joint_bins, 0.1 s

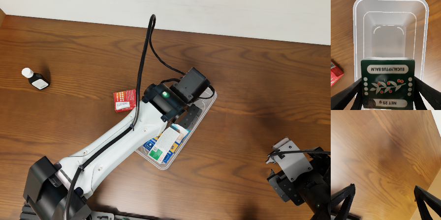R joints -14 55 57 -61 -1 -59, 232 -303 214, 49 -11 -86, 59 -69 43, 87. L joints -38 112 95 -55 -2 -9, 363 -18 136, 28 -14 -95, -47 -88 -1, 62. Camera 156 -1 761, 31 5 -95, 12 -99 -1

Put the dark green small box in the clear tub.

128 128 128 128 128 128 252 128 128 127 129 128 128 158
